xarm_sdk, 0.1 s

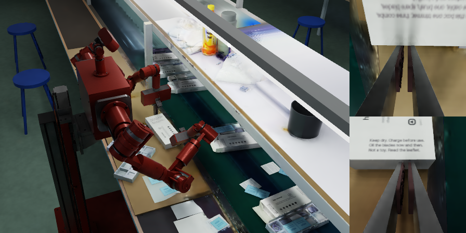R 353 -22 38, -5 63 -77, 100 8 0, 4. L 325 262 50, 0 10 -99, -100 -9 -1, 4. Camera -258 -1452 1267, 31 76 -56, 93 -38 0
right.set_servo_cartesian([352.8, -22.4, 38.3, -179.9, -39.5, 94.5])
right.set_gripper_position(34)
left.set_servo_cartesian([325.5, 261.7, 49.5, -179.6, 5.7, -84.9])
left.set_gripper_position(37)

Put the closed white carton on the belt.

right.set_servo_cartesian([352.9, -22.3, 38.7, -180.0, -39.5, 94.6])
right.set_gripper_position(35)
left.set_servo_cartesian([324.9, 259.1, 49.2, -179.8, 4.2, -85.2])
left.set_gripper_position(30)
